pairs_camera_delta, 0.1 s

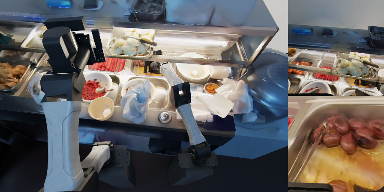R 37 -173 1172, -36 -10 93, 93 -1 36, 74. L -189 -161 555, -3 -70 71, 100 -6 -1, 74. Camera 842, -2 -55 -83

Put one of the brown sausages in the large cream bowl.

R: position x=+1 y=+7 z=+9 rotation rx=-0.5 ry=+0.7 rz=+0.1 grip=+1 | L: position x=+0 y=+0 z=+0 rotation rx=+0.1 ry=+0.0 rz=+0.0
